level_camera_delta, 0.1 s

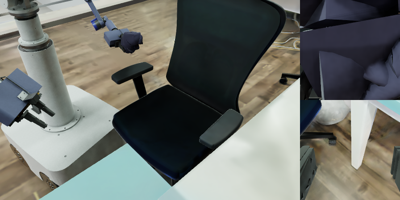R -299 479 488, 70 70 -11, -15 -1 -99, 41. L -123 616 1173, 49 25 -83, -85 -7 -52, 35. Camera 1353, 0 64 77, 100 0 0

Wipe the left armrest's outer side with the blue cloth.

R500500500500500500501 L469494537505500497489
